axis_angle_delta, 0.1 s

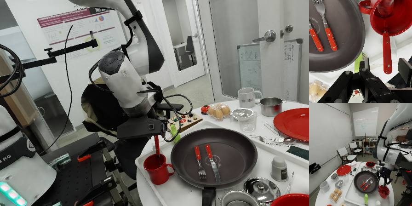R 394 55 180, 24 33 -92, -80 61 1, 50. Camera 240 -477 510, 31 89 -35, 87 -41 -28

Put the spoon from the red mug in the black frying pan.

position: -1.2 0.4 0.6; rotation: 0.20 -0.98 0.08 1.0; gripper: 5.1
